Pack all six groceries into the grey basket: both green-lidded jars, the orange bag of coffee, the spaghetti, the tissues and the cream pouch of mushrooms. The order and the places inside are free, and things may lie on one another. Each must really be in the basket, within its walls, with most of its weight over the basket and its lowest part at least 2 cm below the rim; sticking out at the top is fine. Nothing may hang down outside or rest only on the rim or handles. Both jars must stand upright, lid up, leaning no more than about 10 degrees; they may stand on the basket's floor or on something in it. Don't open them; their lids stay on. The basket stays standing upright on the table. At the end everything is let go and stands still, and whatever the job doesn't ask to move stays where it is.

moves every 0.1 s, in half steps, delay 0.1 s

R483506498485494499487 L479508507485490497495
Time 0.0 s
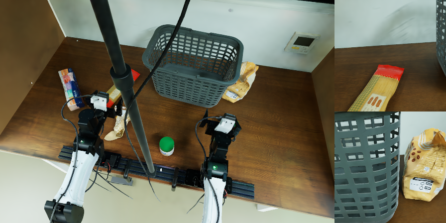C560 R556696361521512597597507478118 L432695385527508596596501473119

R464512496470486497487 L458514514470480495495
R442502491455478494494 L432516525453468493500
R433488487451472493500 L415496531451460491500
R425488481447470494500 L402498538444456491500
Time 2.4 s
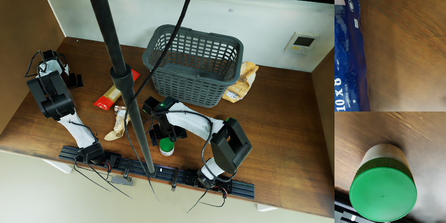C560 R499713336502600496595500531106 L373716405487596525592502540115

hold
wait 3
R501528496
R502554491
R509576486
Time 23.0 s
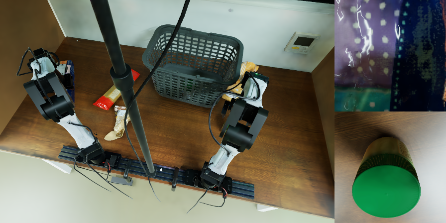C560 R576713360494599489593501463105 L374707401495597522598500520069

L626404544517554494490
L628404543519554493490
L631404540521556493490
L633404538523556494490
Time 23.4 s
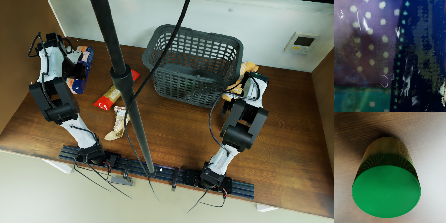C560 R576713360494599489593501463105 L395690408505596528599498488069

L636404535525558494490
L637406533526558496490
L639406530528560497490
L640410528529562499490
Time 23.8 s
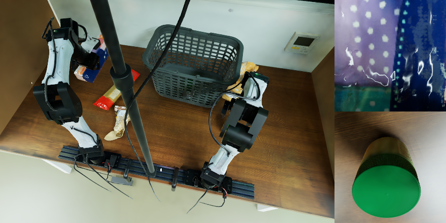C560 R576713360494599489593501463105 L416675415515592537591502459069

L640412524529564501490
L640422524531568507490
L640434526531570511490
L634456527528572516490
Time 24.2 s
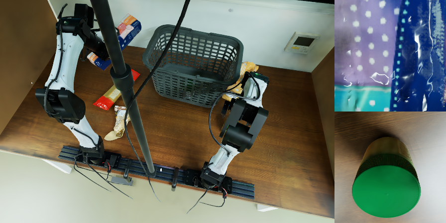C560 R576713360494599489593501463105 L438659419526584548571517432069

L628468527528570522490
L620474529531568525490
L618476529536568528490
L615482532539566532490
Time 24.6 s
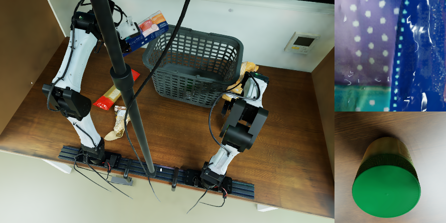C560 R576713360494599489593501463105 L458651422534579550540536416069

L612488531539566534490
L614498530538564536490
L617504532539564536490
L623516534539564536490
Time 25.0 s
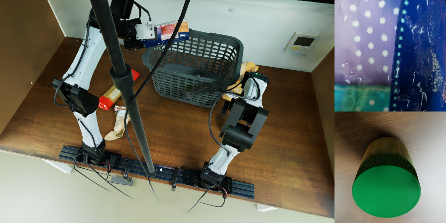C560 R576713360494599489593501463105 L477647426540574554503558419069

L627528533540566538490
L632554536533562535490
L637574539528558530490
L619606543511540520490
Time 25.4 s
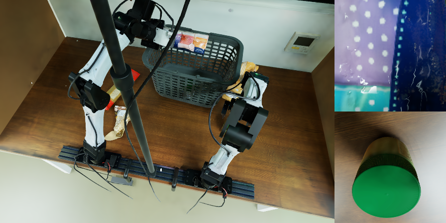C560 R576713360494599489593501463105 L495650431545571555472569433069

L603628545495526514490
L574646544481510507490
L561652541474500502490
L547656532469490501490
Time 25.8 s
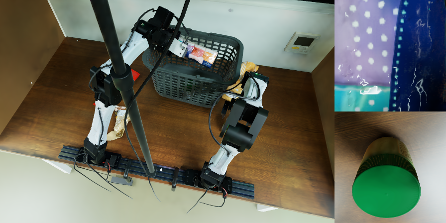C560 R576713360494599489593501463105 L510673440543577548458564436069

L539656526467482500490
L533648519469478501490
L528638512474474502490
L523622509478476503490
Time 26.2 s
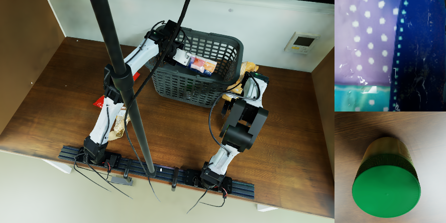C560 R576713360494599489593501463105 L513697444535585539462551423069

L520612506483478504490
L515600504488484501490
L515588503491490498490
L509582494492494500490
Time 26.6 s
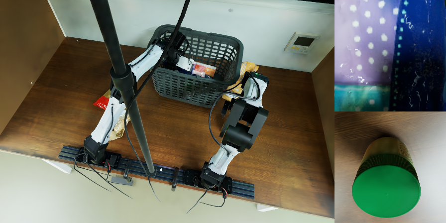C560 R576713360494599489593501463105 L514708446531587538467547418069

L503584485488496503490
L503568485490498502490
L504550485492498500490
L505538486492498500490
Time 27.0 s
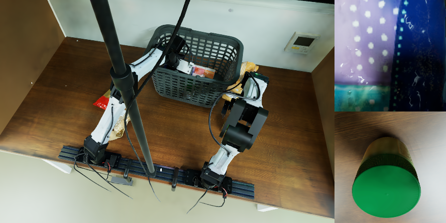C560 R576713360494599489593501463105 L514715446530588538468547417069

L505532486492498500490
L505528488494498499490
L505528488494498499490
L505528486494500499490
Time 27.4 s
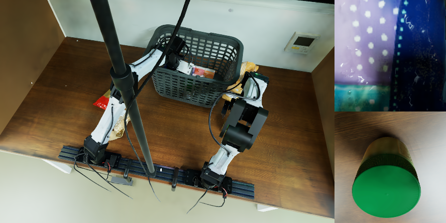C560 R576713360494599489593501463106 L514717446530588537469546417069

L505520488
L504512493
L503506497
L504504499
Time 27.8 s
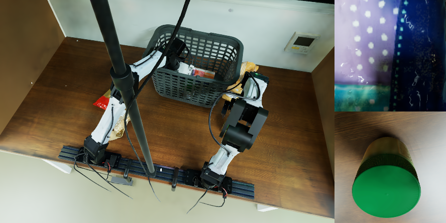C560 R576713360494599489593501463106 L515719444530588536469545416069

L501504498
L502504500
L500504500
L500504500
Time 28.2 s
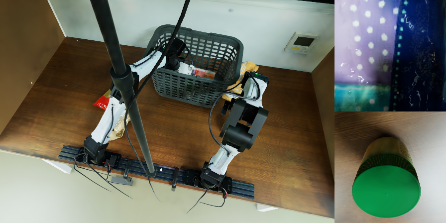C560 R576713360494599489593501463106 L515719444530588535469544416069

L500504500
L498504500
hold
L500504500
L500504500
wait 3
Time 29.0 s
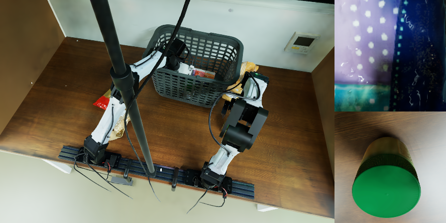C560 R576713360494599489593501463106 L515719444530589535469544416069

hold
L500498500500500500533
L500498502500500500533
L500498500500500500526
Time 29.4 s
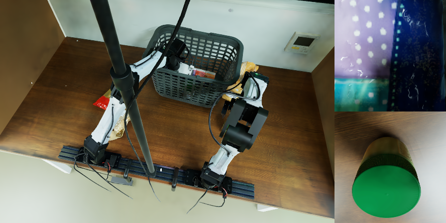C560 R576713360494599489593501463106 L515719444530589535469544416088

hold
hold
hold
hold
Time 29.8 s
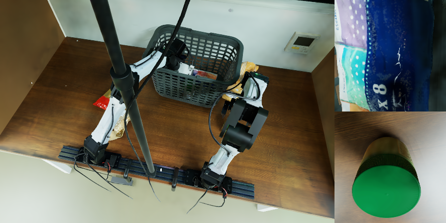C560 R576713360494599489593501463106 L515719444531589535469544416101

R500526498 L493468496
R499552494 L489438490
R495568489 L481392490501496496500
R495568487 L479346497507492486500
R496560491 L468314506508480471500
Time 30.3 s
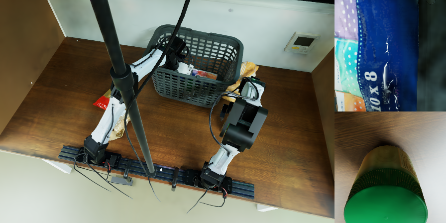C560 R576723360495599490593501463106 L513714441528591531468539414101

R498552490 L464294511507470459500
R498538492 L444292514500458449500
R498528492 L431306511492448442500
R499516496 L412330494480446441500
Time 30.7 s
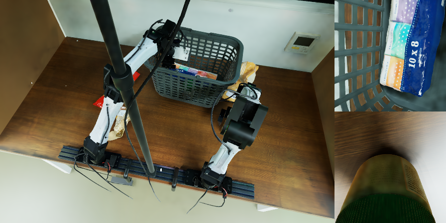C560 R575730359494599489593501463106 L507691443538585536488544411101

R501508496 L403344480471446439500
R501504498 L393372466461448440500
R501504498 L387402457453452441500
R501504498 L387444449443456444500
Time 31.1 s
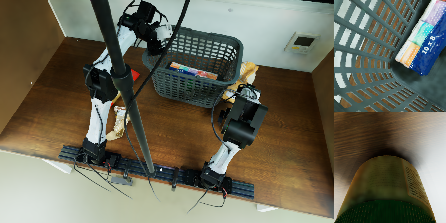C560 R575731359494599489593501463106 L487668441552576538530526408101

R501504498 L391470448437458445500
R501502498500500500460 L389492442436460448500
R501502498500500500460 L387500439438460449500
R500500498500500500460 L386522437450464463518
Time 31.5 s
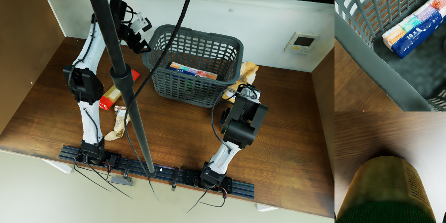C560 R575731359494599489593502463068 L466669435562573529554487417101

R500500498500500500460 L390542438460468473518
R500500498500500500460 L404570445475476492508
R500500498500500500460 L413588455485480506500
R500474498500500500460 L421602461494482520500
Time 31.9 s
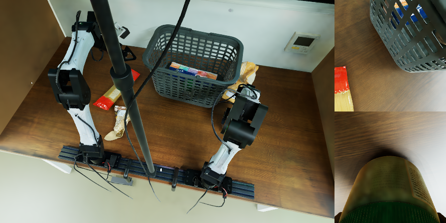C560 R575731359494599489593502463067 L448682427563573525566467432118

R500446498 L419612464499484531500
R501414504 L415616465503484538500
R512388526511500493490 L413620465504486542500
R518406533518500489490 L418614466506486542500
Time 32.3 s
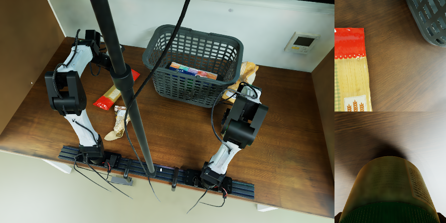C560 R573724356490598482593502463067 L438702424550581531575477438118

R515438529518500489490 L422604467506488542500
R511464518513500493490 L431586469505490538500
R510470514509500496490 L436574472504490534500
R510470514509500496490 L454542478504494526500
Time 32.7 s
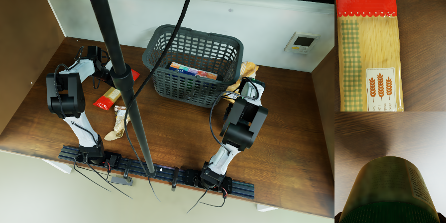C560 R574720358492599485593502463067 L429718420534587535581492442118

R508470515509500496490 L467516481502496516500
R508474515509500496490 L477498489503498512500
R504480509507500496490 L482494492504500507500
R501488504 L484494492504500507500
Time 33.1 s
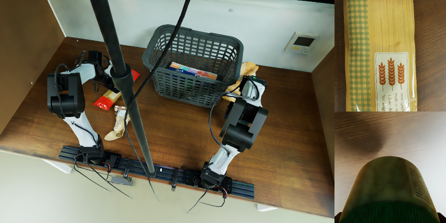C560 R575717359494599489593502463067 L427721419529589535583495444118

R500496502 L486492491503500505500
L490494494
L493498496
L497502495
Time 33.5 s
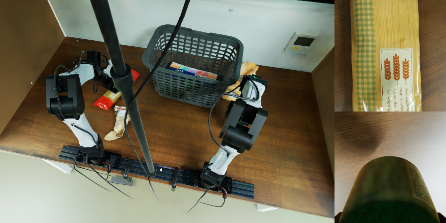C560 R575717360494599490593501463067 L425720418527589537583498444118

L499502496
hold
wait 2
R502468500506504499490
R502436500511506495490
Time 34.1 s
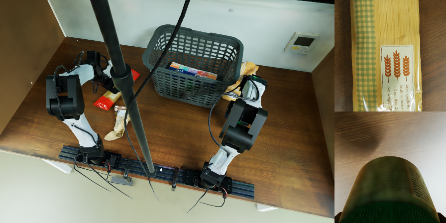C560 R575716359494599489593501463067 L425720418527589536583498444118

R503392505524506488490
R505364511533506484490
R503350514538502480490
R499350515540500478490
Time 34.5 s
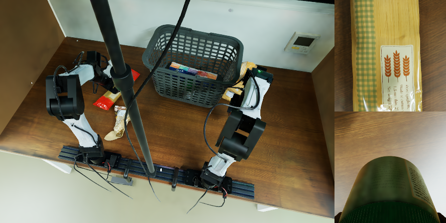C560 R576694360502600504593500463067 L425720418527589536583498444118

R494354520540496478490
R490356527539494476490
R479362548542490479490
R470368563543488483490
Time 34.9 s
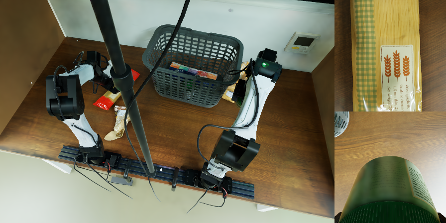C560 R575671363512596525594497466067 L425720418527589536583498444118

R455394587538488497490
R446420608531490509490
R438478634513492520490
R432522646500494527490
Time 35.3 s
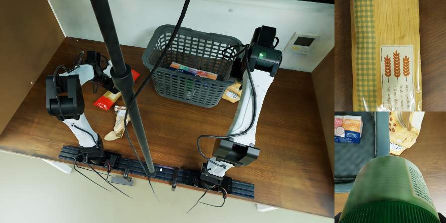C560 R567649380514585550597499475067 L425720418527589536583498444118

R433570640486500528490
R438594628479504526490
R450618609472510519490
R457634595467514516490
